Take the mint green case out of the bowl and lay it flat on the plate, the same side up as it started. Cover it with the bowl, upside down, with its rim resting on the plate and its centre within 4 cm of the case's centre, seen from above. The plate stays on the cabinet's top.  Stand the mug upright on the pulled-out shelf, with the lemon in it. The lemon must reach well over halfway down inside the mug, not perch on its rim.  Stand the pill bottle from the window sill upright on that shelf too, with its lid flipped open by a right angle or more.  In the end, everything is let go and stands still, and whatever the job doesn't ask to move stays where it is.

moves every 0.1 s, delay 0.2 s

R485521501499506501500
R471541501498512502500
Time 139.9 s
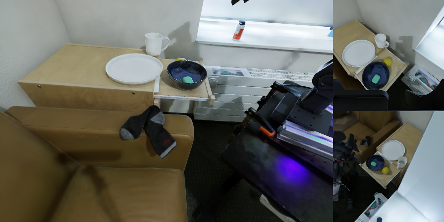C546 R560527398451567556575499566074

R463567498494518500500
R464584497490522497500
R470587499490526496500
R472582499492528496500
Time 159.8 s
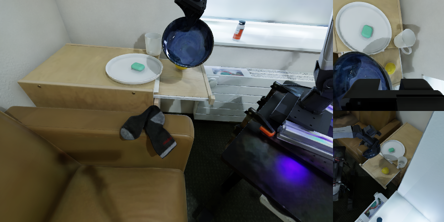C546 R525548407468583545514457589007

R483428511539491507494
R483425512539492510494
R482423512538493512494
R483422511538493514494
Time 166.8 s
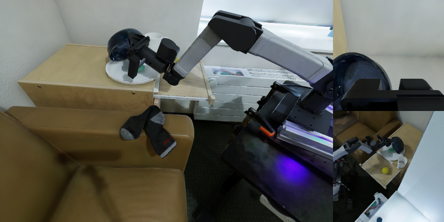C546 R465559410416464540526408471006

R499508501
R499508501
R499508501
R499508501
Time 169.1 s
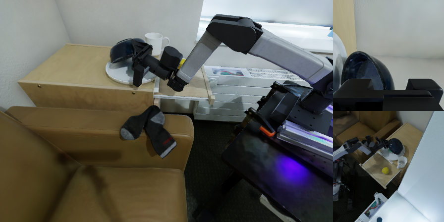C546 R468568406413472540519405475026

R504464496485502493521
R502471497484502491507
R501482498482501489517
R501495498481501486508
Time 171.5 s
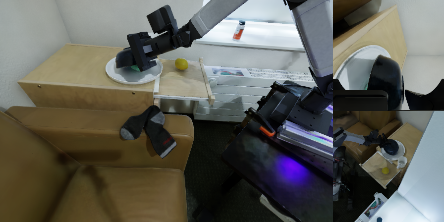C546 R473577400420549534465415539074

R497495501
R497495501
R498496501
R498496501
R498497501
R498497500
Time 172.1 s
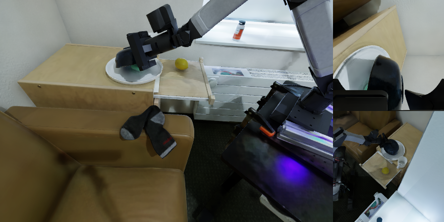C546 R473577400420548535465415539074

R498497500
R498498500
hold
hold
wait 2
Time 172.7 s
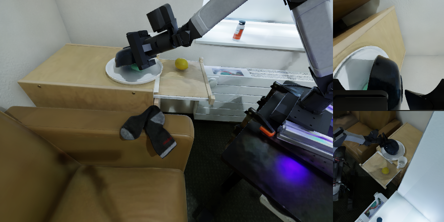C546 R473576400419547535467414539074

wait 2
R497503503499500498500
R494504507498500497500
R495506506498500497500
R500516504497500496500
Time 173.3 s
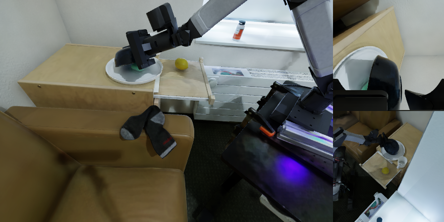C546 R471574400418546535468413538074

R513533495496500492500
R521541487495500491500
R526546482494500490500
R527546479494500490500
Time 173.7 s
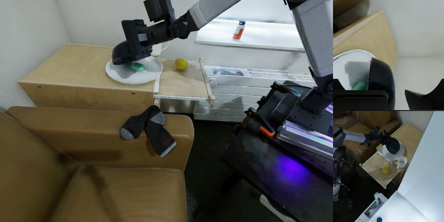C546 R468568402416541536472411537074

R523537481494501492500
R517528480495501495500
R518516477493500495500
R523513473491500492500
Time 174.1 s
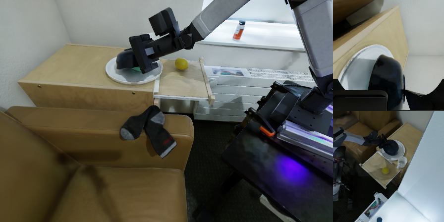C546 R475579398420550534464415540075

R524508473490500491500
R524506475491501491500
R520510482493501492500
R518518487494501492500
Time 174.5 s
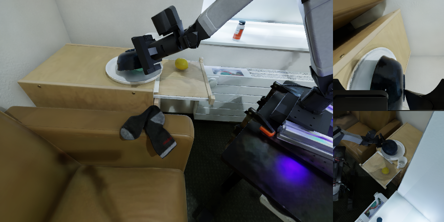C546 R478577393421552532463418543074

R516524491495501491500
R516527492495501491500
R516525492495501492500
R514524492496501492500
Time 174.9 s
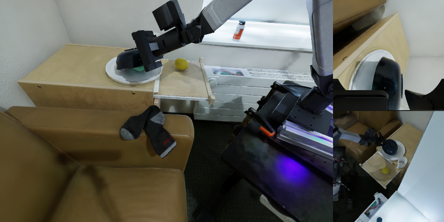C546 R479574391421553530463418544074

R513521493496500493500
R508513496498500496500
R503505499
hold
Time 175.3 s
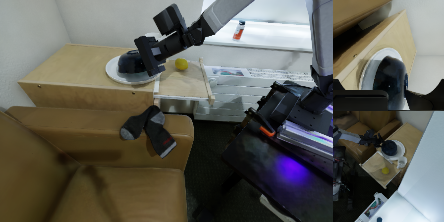C546 R483580389424559529458423547074

R498497501
R497497501
R498497501
R498497501
R498497501
R498497501
R498497501
R498497501
R498498501
R498498501
R499498501
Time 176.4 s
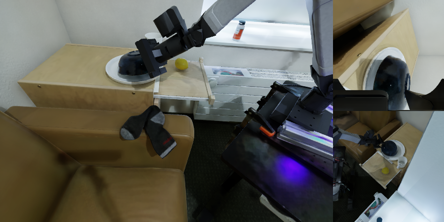C546 R484581389425560528457424548074

hold
hold
hold
hold
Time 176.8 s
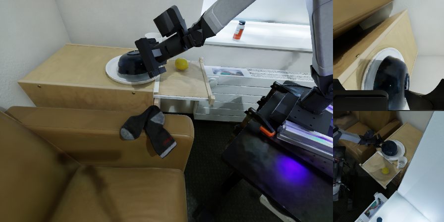C546 R483580389424559528458423548074

R497502505
R494503510501500501500
R491504514
R487505516502500501500
R485508520502500502500
R487512522502500501500
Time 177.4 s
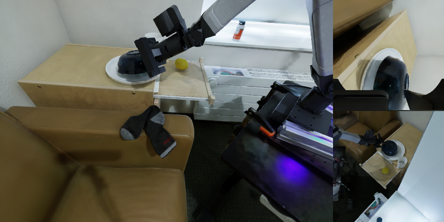C546 R482580389424558529459422547074

R490515521
R491516519502500499500
R492514514
R493513511
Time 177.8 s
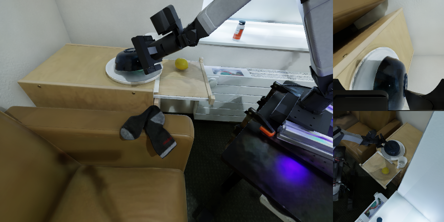C546 R478580394422555530461420546074

R495511508
R496510507
R497510507
R497510507
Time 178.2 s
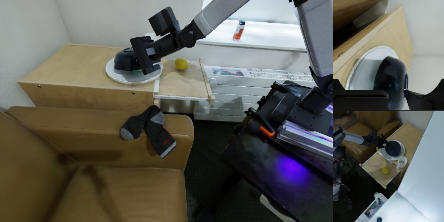C546 R477581396422555531461420545074

R497510507
R499509506
R501507503
R500503501
